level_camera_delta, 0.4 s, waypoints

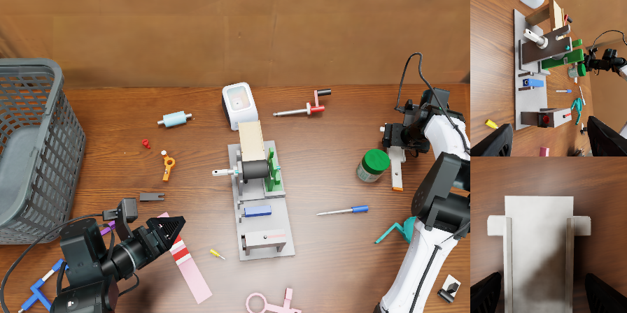R 480 851 511, 6 94 33, 98 0 -19, 71. L -137 663 196, 63 45 63, 54 -84 5, 60. Camera 866, -1 88 48, 100 1 0

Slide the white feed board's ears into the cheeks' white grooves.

R498500500500500501476 L500500500499500500499
